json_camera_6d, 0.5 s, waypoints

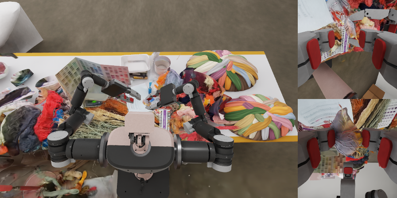R -10 35 1374, -71 31 63, -2 89 -46, 56. L -95 3 1309, 67 35 66, 75 -29 -60, 60. Camera 1473, 1 -46 -89
{"right": {"position": [-0.010, 0.035, 1.374], "rotation": [0.703, 0.346, 0.622, -0.024, 0.885, -0.465], "gripper": 0.056}, "left": {"position": [-0.095, 0.003, 1.309], "rotation": [0.025, -0.890, 0.455, 0.746, -0.287, -0.601], "gripper": 0.060}}

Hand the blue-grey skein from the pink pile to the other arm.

{"right": {"position": [-0.011, 0.036, 1.374], "rotation": [0.703, 0.346, 0.622, -0.023, 0.884, -0.466], "gripper": 0.055}, "left": {"position": [-0.074, -0.001, 1.311], "rotation": [0.024, -0.890, 0.455, 0.723, -0.299, -0.622], "gripper": 0.060}}
